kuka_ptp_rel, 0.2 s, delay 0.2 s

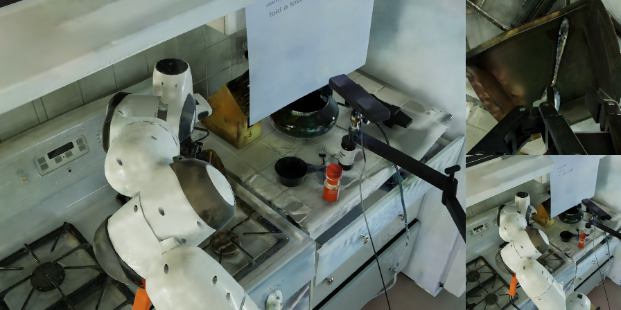R joints 19 41 -53 -92 40 126 8, 672 -280 165, 18 -6 -98, 78 62 11, 39. Camera -201 274 1095, 57 -49 -66, -66 -75 -1

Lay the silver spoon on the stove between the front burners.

PTP_REL {A1 -0.09, A2 0.48, A3 -0.07, A4 0.38, A5 0.13, A6 -0.28, A7 -0.10}
GRIP(38.9)
